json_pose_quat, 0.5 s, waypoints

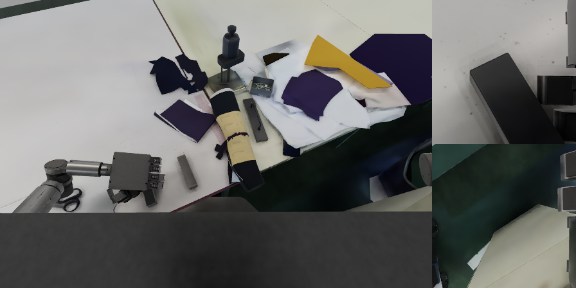R 379 -799 264, 8 40 -91, 81 51 30, 64, tips -106 -38 151, -135 -104 151, -114 -126 153, -51 -80 41, -35 -101 42. L 255 288 23, 20 17 -96, 62 -78 -1, 28, tips -109 53 144, -120 100 136, -88 107 136, -47 84 40, -29 104 40. Base. Head 0 61. Camera 38 2 763, 48 0 -88, 0 -100 -1
{"right": {"position": [0.379, -0.799, 0.264], "rotation": [0.059, -0.454, -0.866, -0.202], "gripper": 0.064, "thumb": [-0.106, -0.038, 0.151], "index": [-0.135, -0.104, 0.151], "middle": [-0.114, -0.126, 0.153], "ring": [-0.051, -0.080, 0.041], "little": [-0.035, -0.101, 0.042]}, "left": {"position": [0.255, 0.288, 0.023], "rotation": [0.049, -0.936, -0.326, -0.123], "gripper": 0.028, "thumb": [-0.109, 0.053, 0.144], "index": [-0.120, 0.100, 0.136], "middle": [-0.088, 0.107, 0.136], "ring": [-0.047, 0.084, 0.040], "little": [-0.029, 0.104, 0.040]}, "base": [0.000, 0.000, 0.000], "head": [0.000, 1.072]}

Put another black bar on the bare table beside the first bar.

{"right": {"rotation": [0.059, -0.453, -0.866, -0.203], "gripper": 0.061, "middle": [-0.115, -0.126, 0.153], "ring": [-0.052, -0.080, 0.041], "little": [-0.035, -0.101, 0.041]}, "left": {"position": [0.255, 0.286, 0.026], "rotation": [0.047, -0.936, -0.327, -0.120], "gripper": 0.056, "thumb": [-0.108, 0.052, 0.144], "index": [-0.125, 0.107, 0.142], "middle": [-0.101, 0.124, 0.145]}}
